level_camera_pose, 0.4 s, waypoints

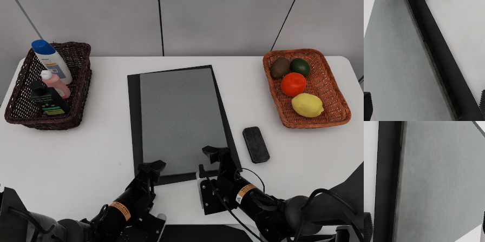R 74 624 212, -45 59 67, -18 -79 58, 100. L -67 625 176, 43 60 67, -28 80 -54, 98. Camera 688, 0 87 49, 100 0 0
R518656303455559567482421558100 L483656294543560567472580446098

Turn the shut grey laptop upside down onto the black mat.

R520657304459556572472417549100 L487654298544552573473585455098
